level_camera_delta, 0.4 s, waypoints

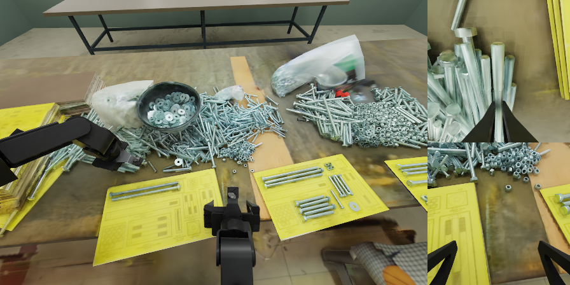R 44 502 148, 3 64 76, 100 -2 -2, 99. L -347 516 300, -15 98 16, -25 12 -96, 8. Camera 557, -1 80 60, 100 1 0

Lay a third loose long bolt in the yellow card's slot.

L513500496500500499492
